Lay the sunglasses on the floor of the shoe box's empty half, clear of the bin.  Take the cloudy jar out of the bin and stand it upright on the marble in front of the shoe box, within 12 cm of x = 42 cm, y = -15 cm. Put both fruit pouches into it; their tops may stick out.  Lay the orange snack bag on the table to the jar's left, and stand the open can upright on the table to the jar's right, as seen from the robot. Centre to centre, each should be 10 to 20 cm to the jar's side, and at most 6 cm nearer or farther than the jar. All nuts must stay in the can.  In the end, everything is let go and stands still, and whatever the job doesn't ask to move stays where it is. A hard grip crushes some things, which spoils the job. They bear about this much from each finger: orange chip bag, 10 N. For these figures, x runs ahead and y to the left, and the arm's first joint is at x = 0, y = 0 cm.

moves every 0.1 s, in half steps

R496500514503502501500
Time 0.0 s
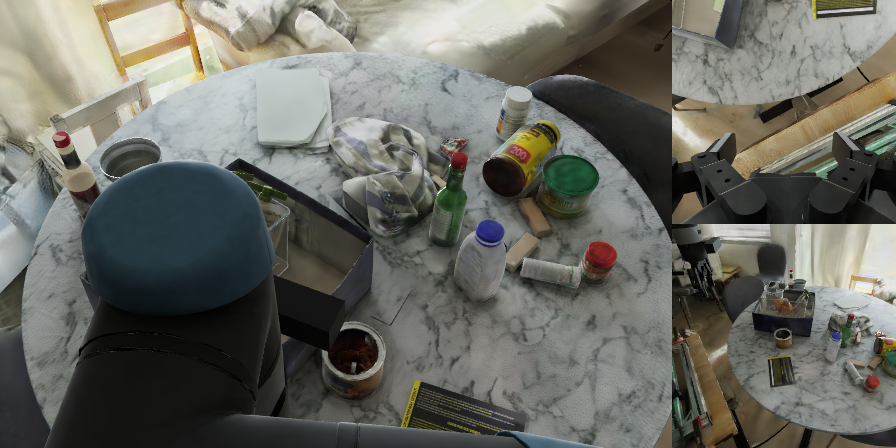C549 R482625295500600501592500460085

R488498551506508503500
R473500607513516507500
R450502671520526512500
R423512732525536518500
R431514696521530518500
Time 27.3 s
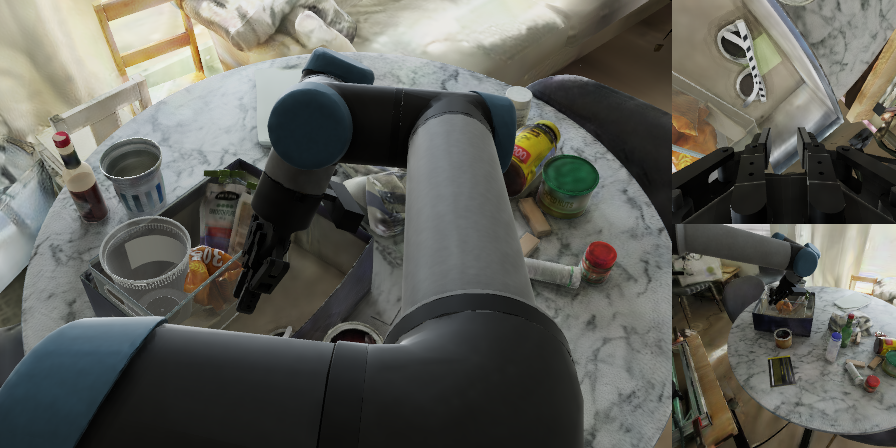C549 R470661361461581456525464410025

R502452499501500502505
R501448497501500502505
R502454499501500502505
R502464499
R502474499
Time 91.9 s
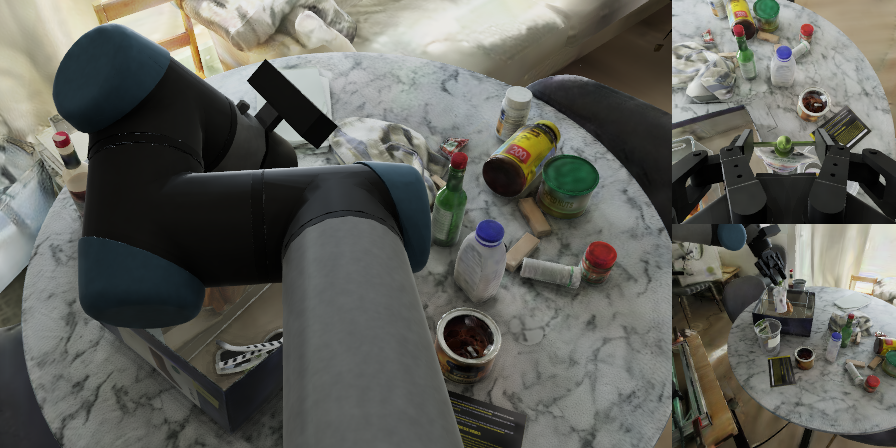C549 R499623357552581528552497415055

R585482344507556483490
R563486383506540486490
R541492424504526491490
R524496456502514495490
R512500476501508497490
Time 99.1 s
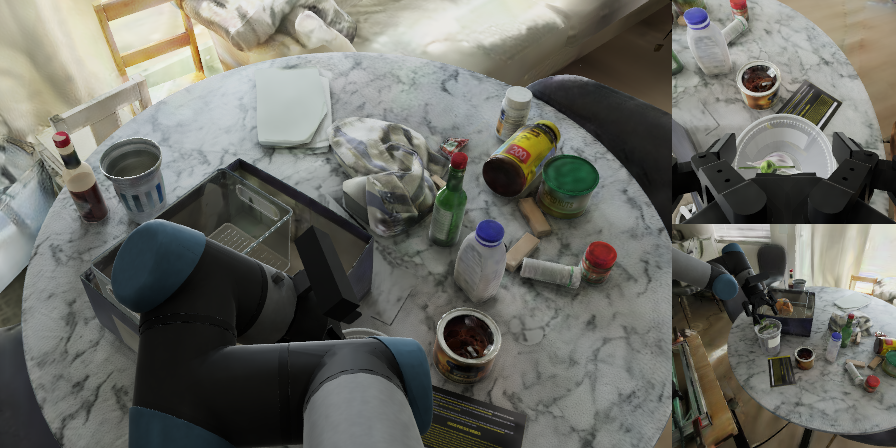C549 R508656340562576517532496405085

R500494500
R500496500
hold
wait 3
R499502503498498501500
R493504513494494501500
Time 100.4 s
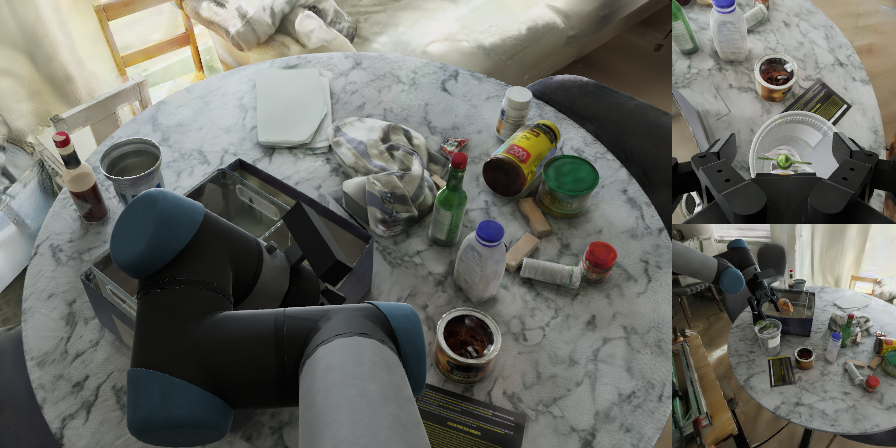C549 R504655347558580517545486412085

R425516594447438514500
R414518599441430517500
R407518603440422520500
R398520603438418524500
R393520601439412525500
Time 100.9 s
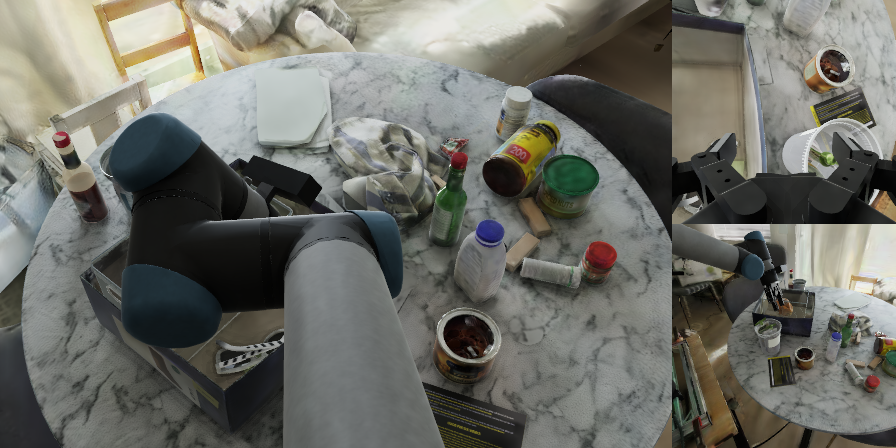C549 R492657362545589511574469441085

R387520598440410527500
R384520593441408529500
R383518586444408532500
R383518579447410532500
R386516571451412532500
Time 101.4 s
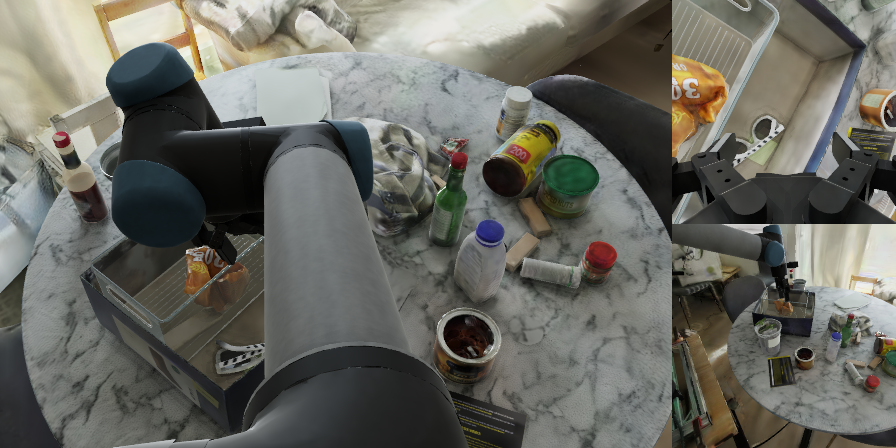C549 R475659376528596500596472491085

R390514562457416534500
R396514552463422533500
R405512543467428531500
R415512536472436528500
R429510528477446526500
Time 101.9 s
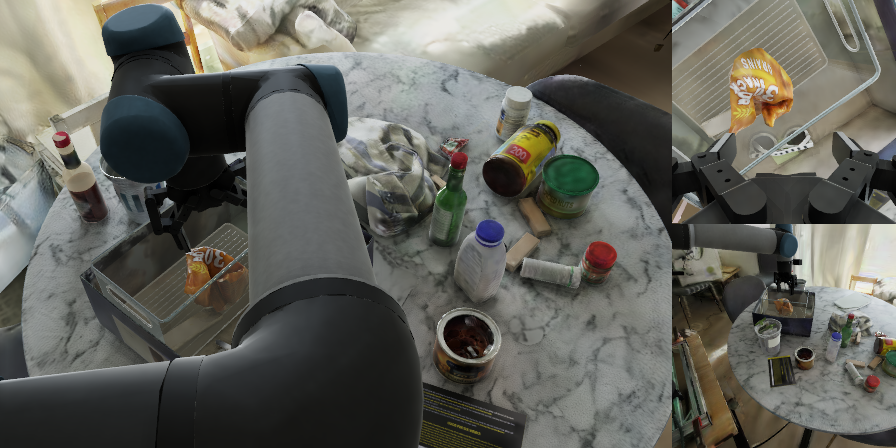C549 R460660384514598490594490533085

R441510522482458521500
R458508515486470516500
R472508508491480509500
R484508504494488505500
R491506500496494502500
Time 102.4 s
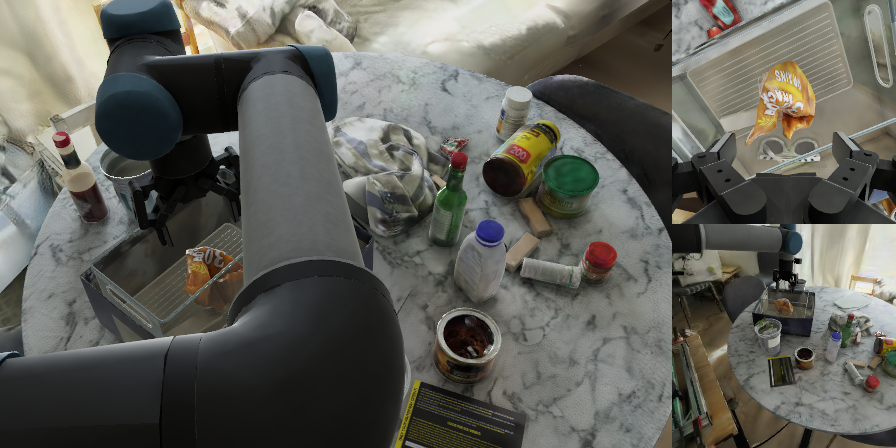C549 R454661386509599486588499548085

R496506500
R496506500
R497506499
R497506499
hold
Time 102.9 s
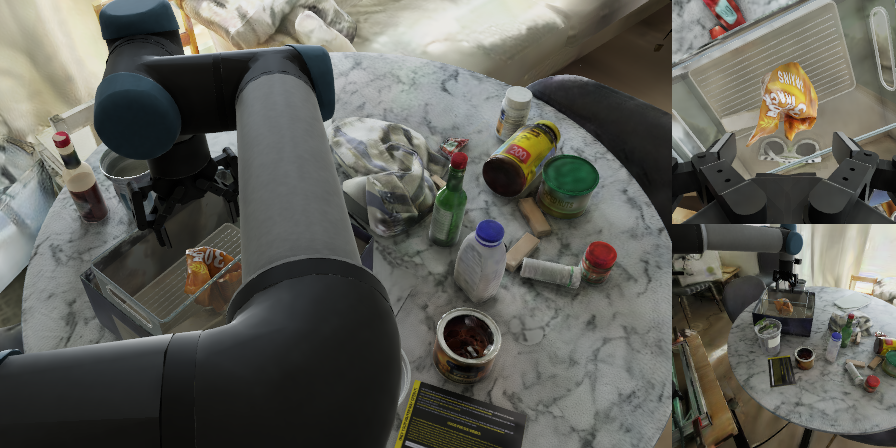C549 R453661386509598485587500549085

hold
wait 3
R502510499
R503522496
R504534495
R506542495
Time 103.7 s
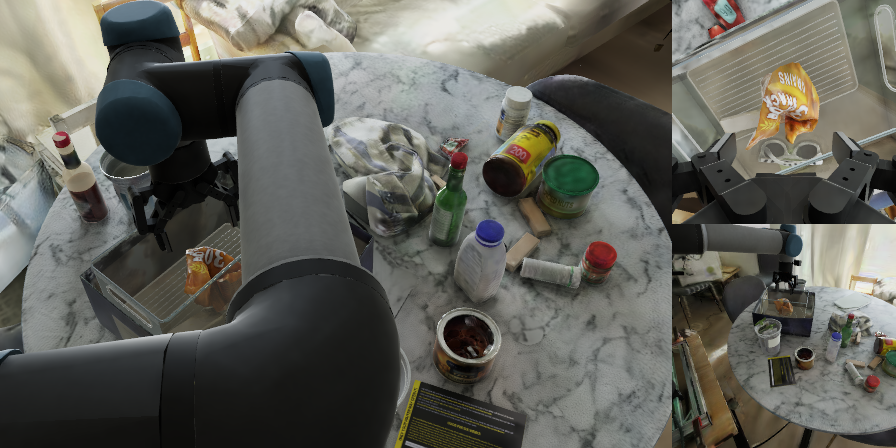C549 R453664386509598485587500549085

R506540495500502500500
R506542495
R508544494
R508546494
R510548493
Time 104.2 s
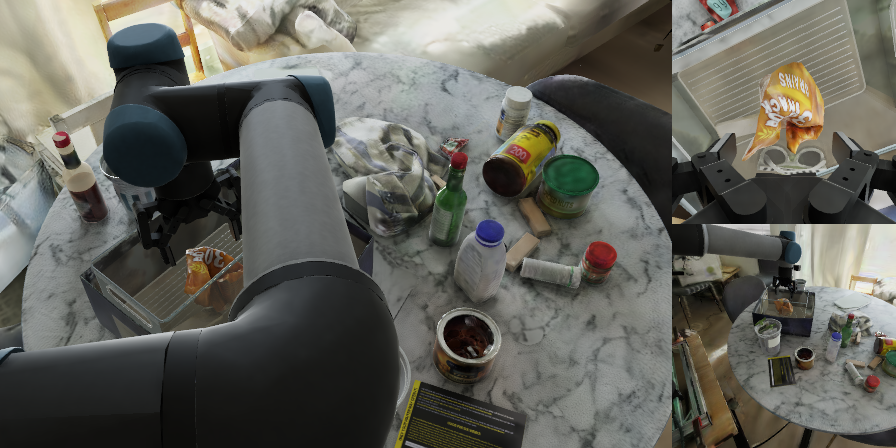C549 R453670385509598485587500548085

R510550493
R510550493
R510550493
R510550493
R510550493
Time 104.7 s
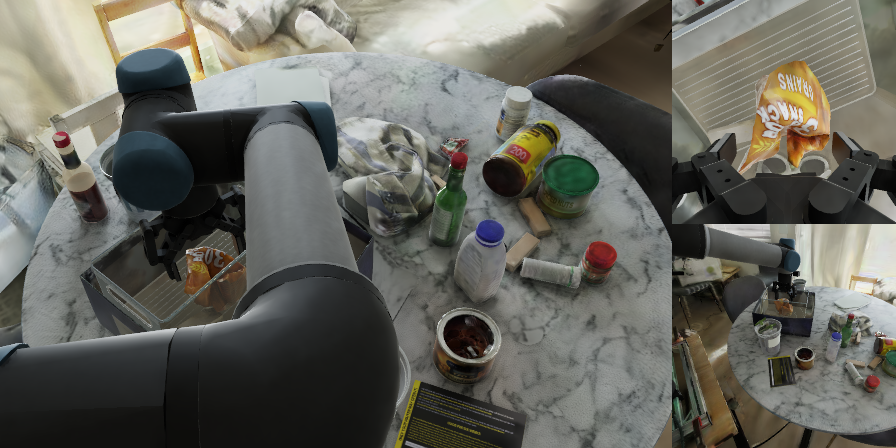C549 R454677384508599485588500548085

R510550493
R510552493
R508544494
R507534496
R507526496
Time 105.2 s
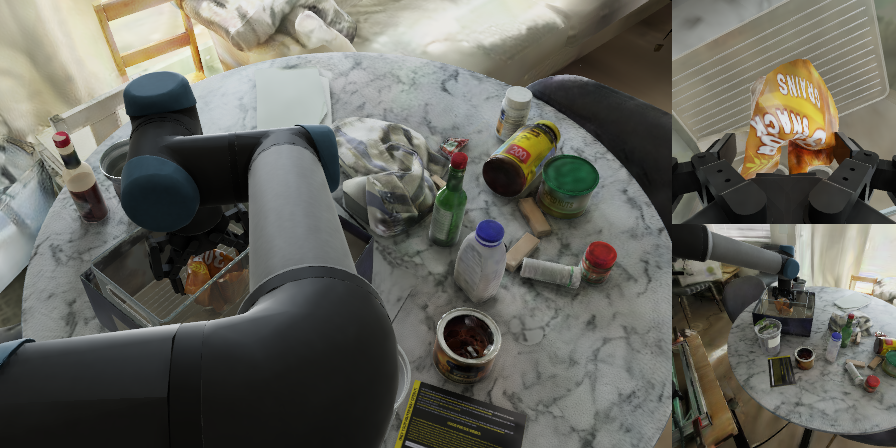C549 R455683383508599485588500548085

R506518499500500500480
R506512499500500500480
R506508499500500500480
R506504499
R506504499498500501492
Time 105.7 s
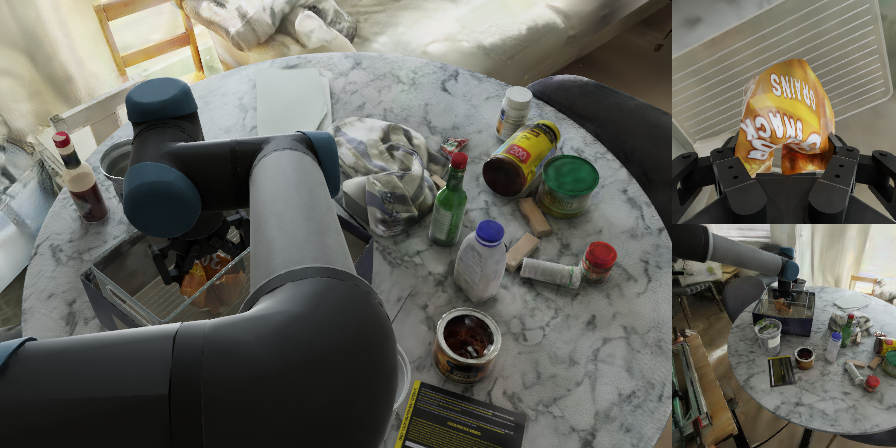C549 R455685383508599485588500548065

R506502499
R504502500
hold
hold
hold
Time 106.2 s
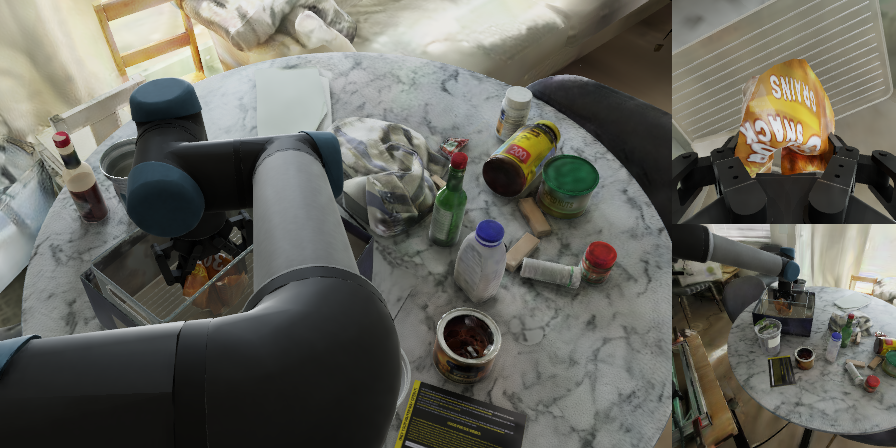C549 R455685383508598484588501548065

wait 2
R498488501
R498476501
R498464501
R498454501
R498446501
R498440501
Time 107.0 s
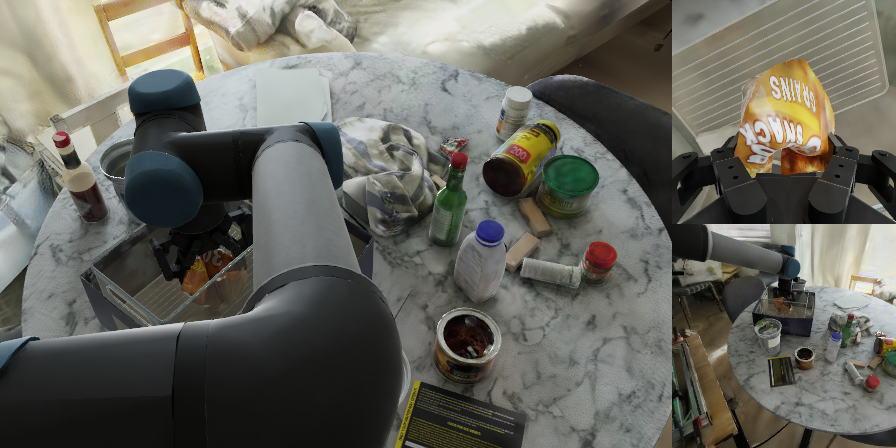C549 R456682382508598483588501548065

R499438503
R499436503
R499436503
R499436503
R499442503
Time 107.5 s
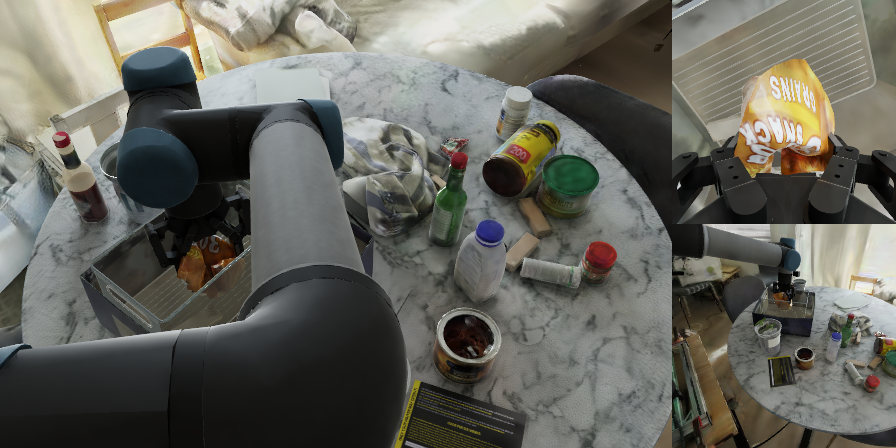C549 R456675382508598483588501548065

R499442503
R498442501
R498440501
R498438501
R498436501
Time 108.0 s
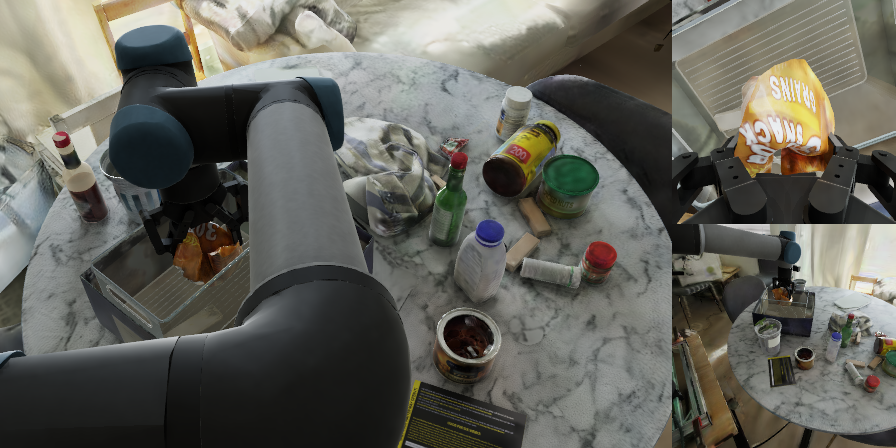C549 R456668382508598483588501548065

R498436501
R498442501
R498442501
R498442501
R498440501
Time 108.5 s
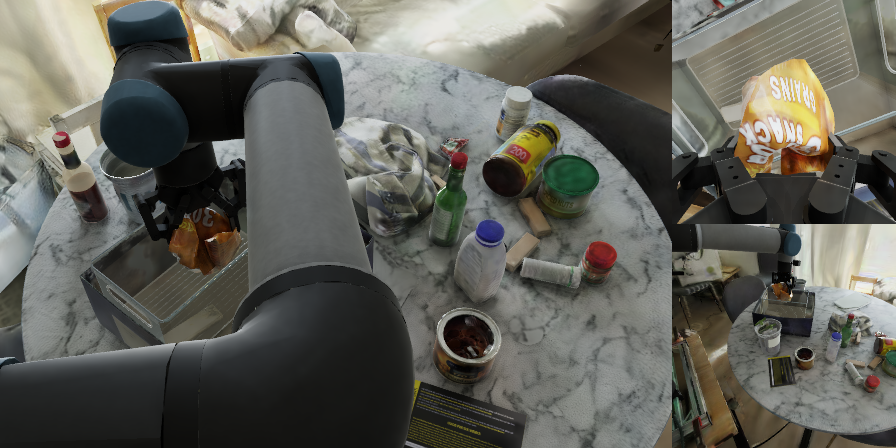C549 R456661382508598483588501548065

R498438501
R498448501
R498460501
R498470501
R498478501
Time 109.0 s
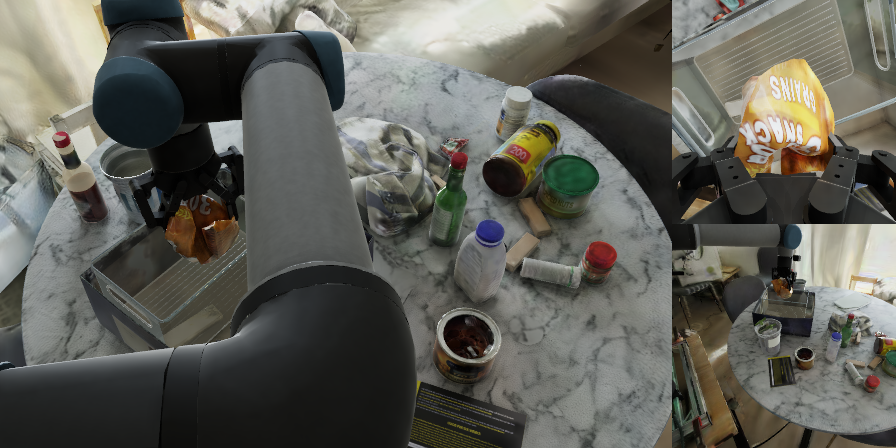C549 R456655383508598483588501548065

R498484501
R500490500
hold
hold
R500504500
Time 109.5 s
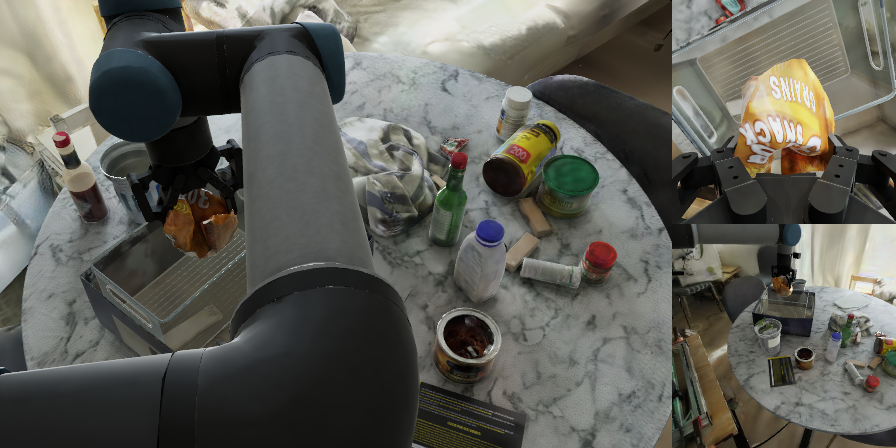C549 R455653383508598485588500548065

R500506500
R500506500
R500506500
R499506498
R499506498
R499506498
R500504500
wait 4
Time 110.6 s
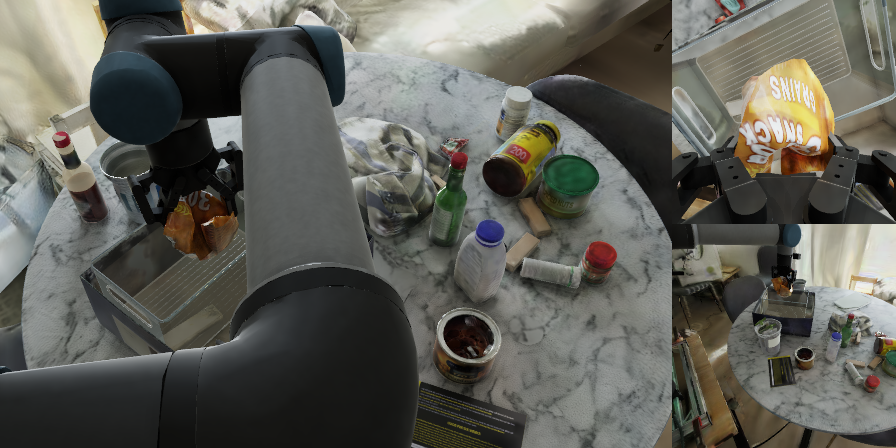C549 R455654383508598484588501548065

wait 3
R502496495
R509492479
R521484453502498499500
R533476422
R547470387502494499500
R560468356502492499500
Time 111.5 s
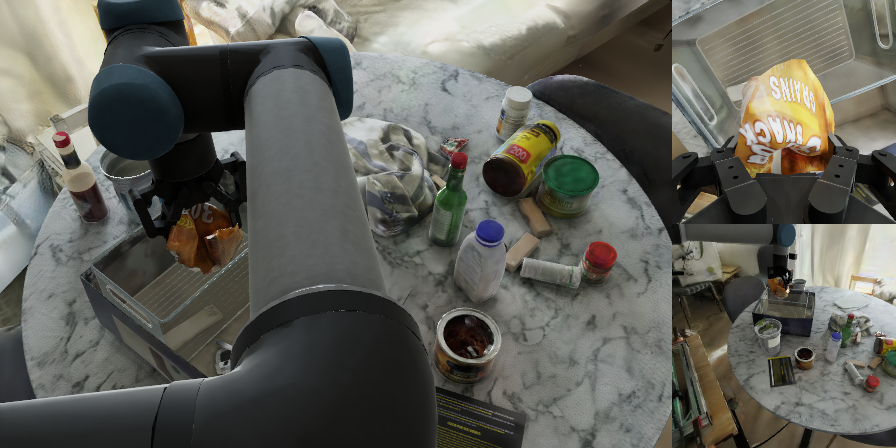C549 R458652374509598484587500549065

R567472327500492500500
R570480303501492502500
R571492287501492502500
R569506279501490502500
R564518279502490499500
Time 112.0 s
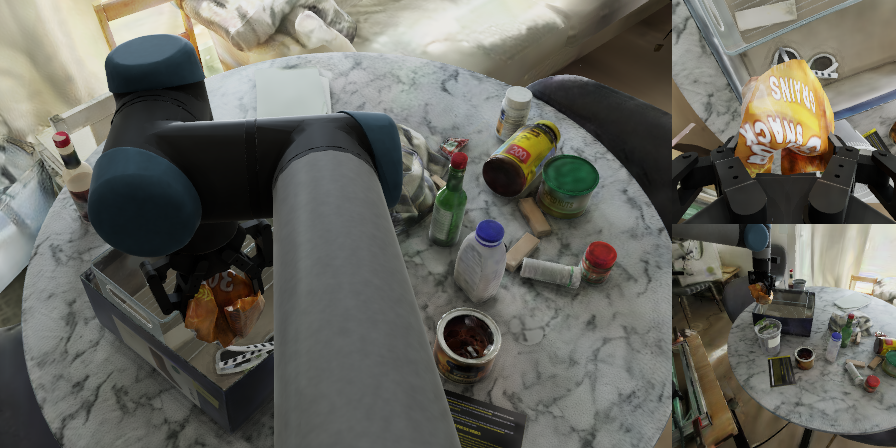C549 R468650345509598485585501553065

R558528289502492499500
R549534309502492499500
R540534339
R530530380
R520520422
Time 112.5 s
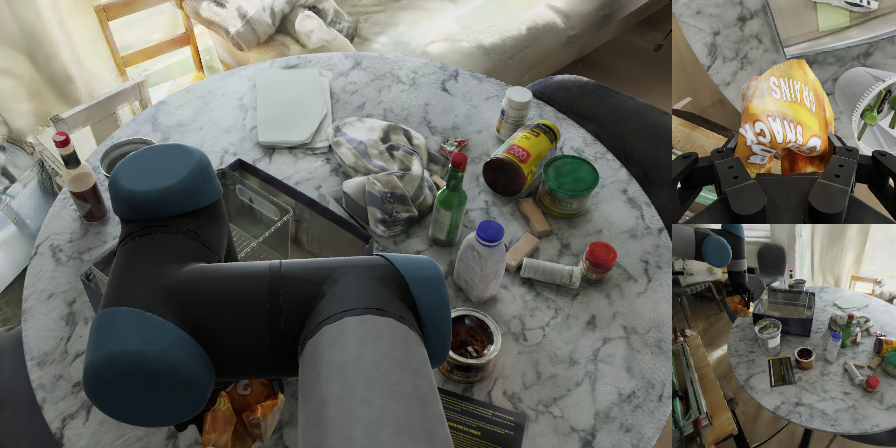C549 R475654319510598485583500556065

R513512455
R508506476
R505502488
R503500494
R503500496
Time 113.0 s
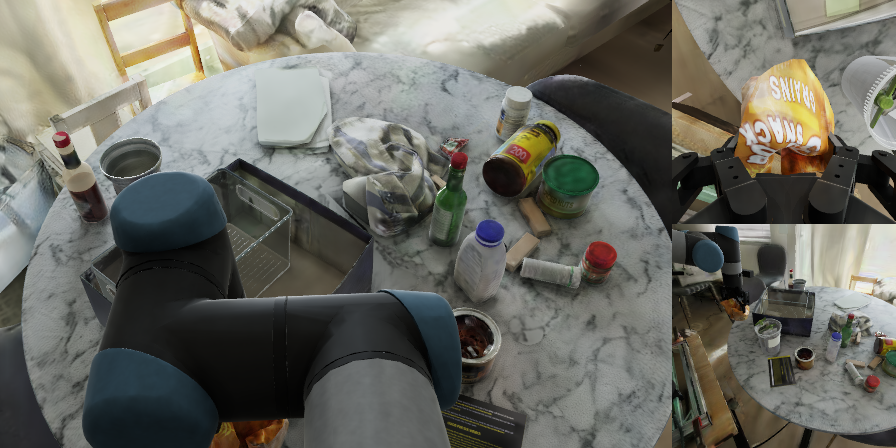C549 R476655314510598486582500557065

hold
hold
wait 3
R499512503
R499524503
R499536503
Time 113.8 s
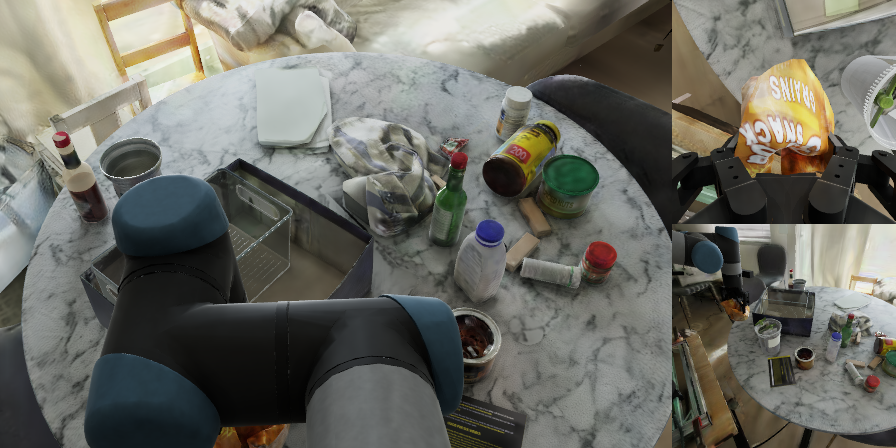C549 R476656315510599486582500557065

R500542500
R500548500
R499550498
R499552498
R499552498
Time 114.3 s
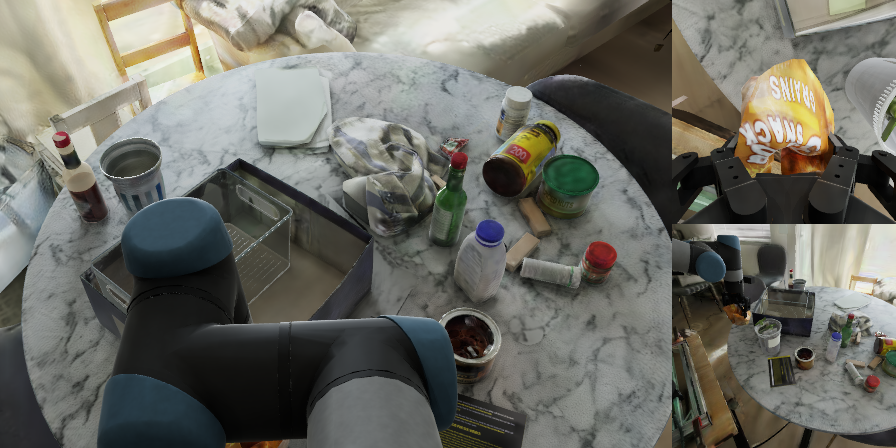C549 R476663315510599486582500557065

R499554498
R499554498
R499546498
R499546498
R499546498
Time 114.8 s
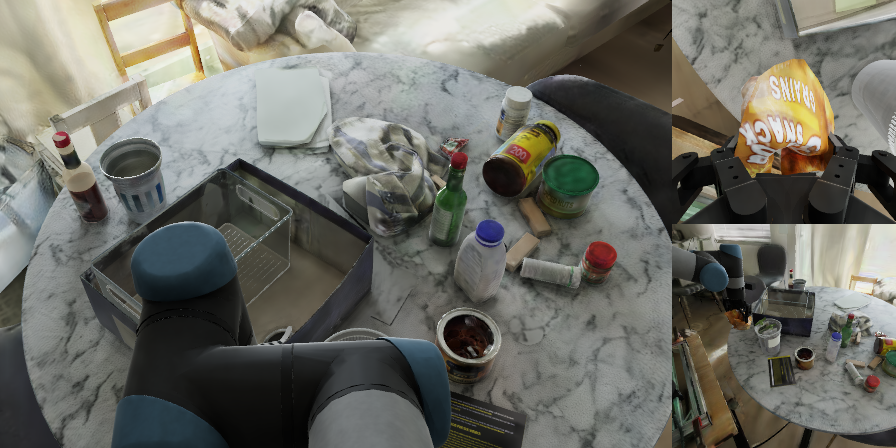C549 R476670315510599486582500557065

R499550498
R499552498
R499554498
R499554498
R499546498
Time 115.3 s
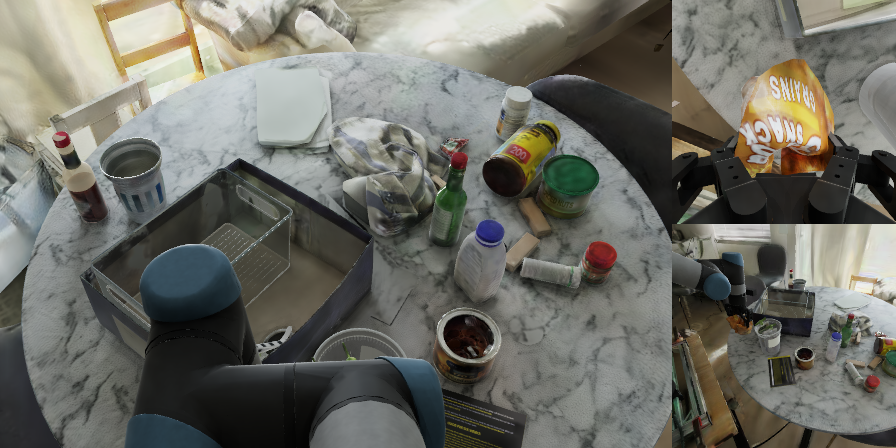C549 R476677315510599486582500557065

R499546498
R499546498
R501550497
R501550497
R501544497
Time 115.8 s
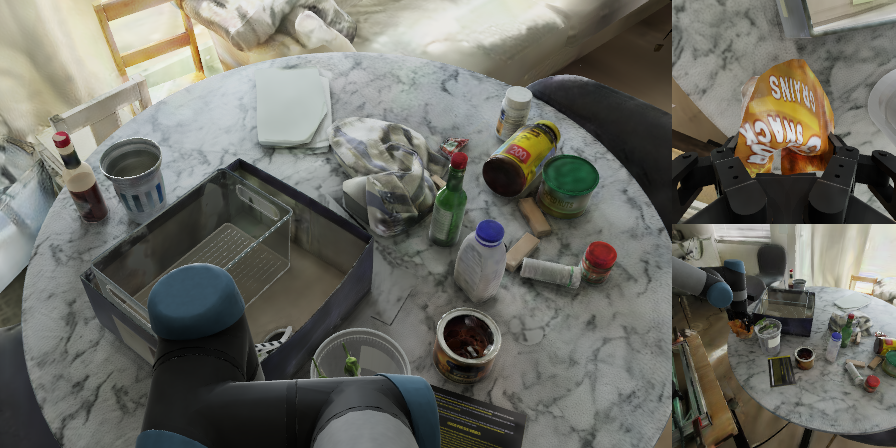C549 R476684315510599486582500557065

R499538498
R499530498
R499524498
R499518498498500501521
R499512498498500501521
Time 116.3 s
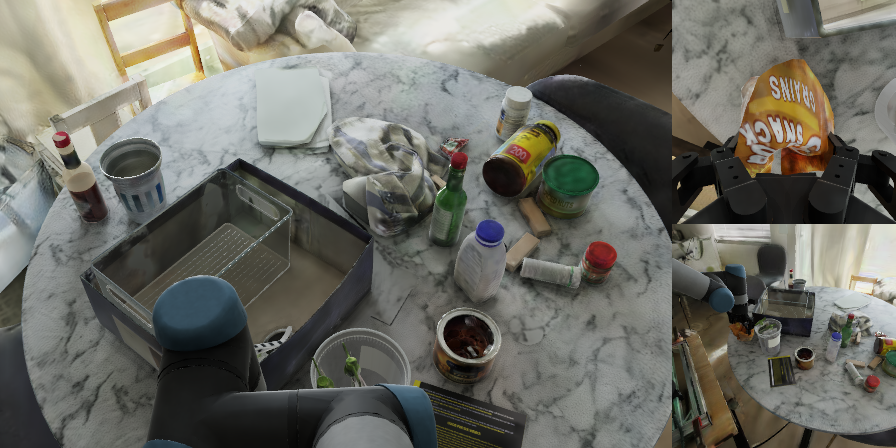C549 R476687315510599486582500557065

R499508498498500501521
R499506498498500501521
R499506498500500500509
R499504498
hold
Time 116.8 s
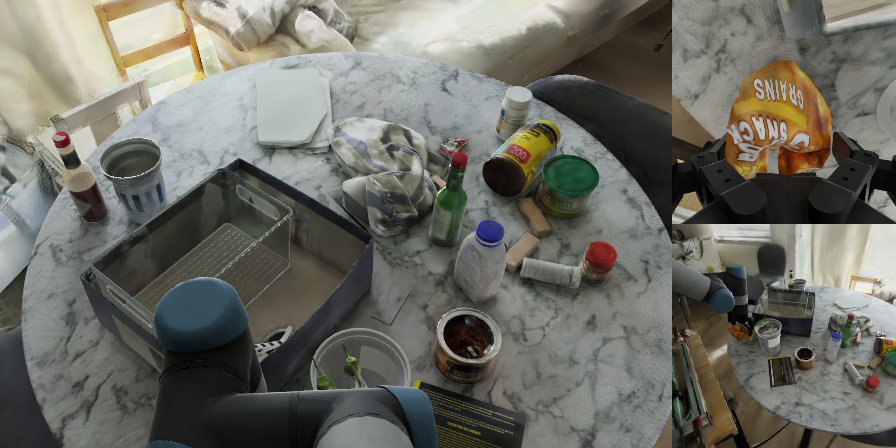C549 R476688315510599486582500557085

hold
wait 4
R500488500
R500476500
R500464500
R500464500
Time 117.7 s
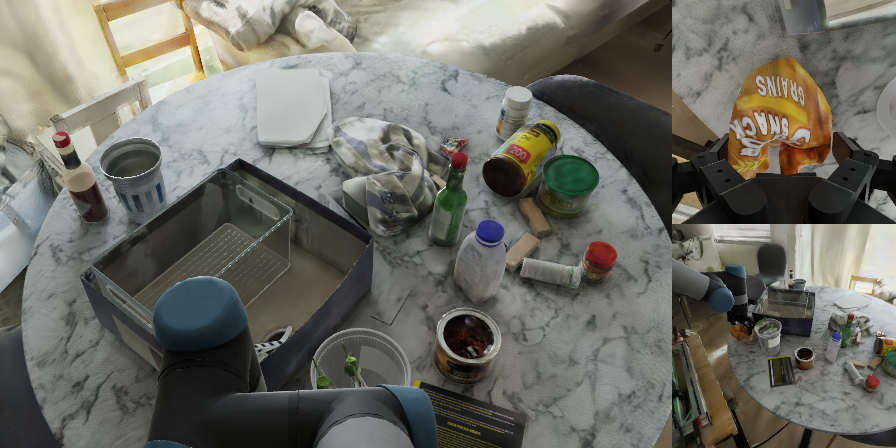C549 R476687314510598486582500557085

R499460503
R499456503
R499452503
R499458503
R499456503
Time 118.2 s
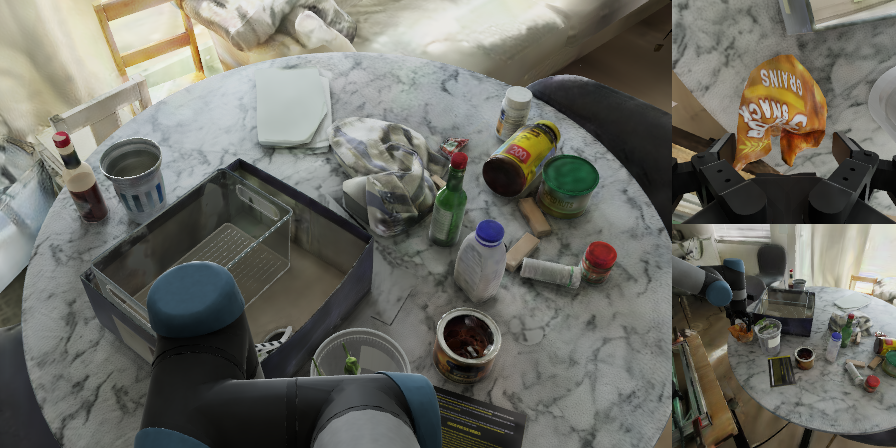C549 R476681314510598486582500557085

R499454503
R500450504
R500458504
R500456504
R499454503
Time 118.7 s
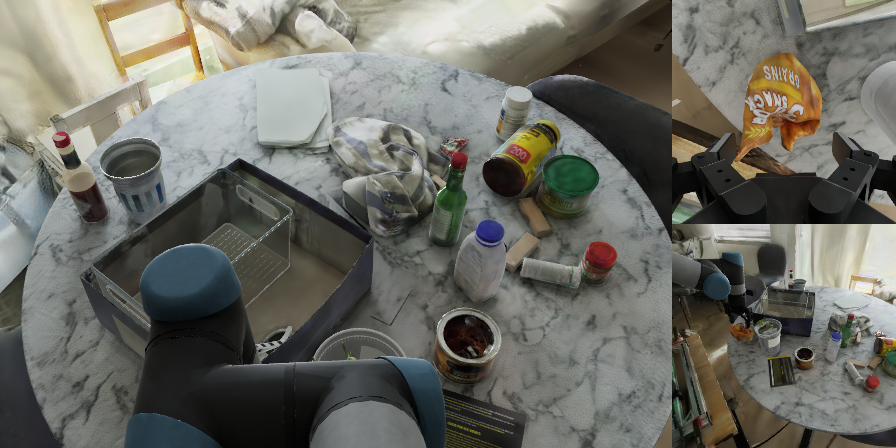C549 R476675314510598486582500557085

R501450502
R501458502
R501468502
R499478503
R500486504
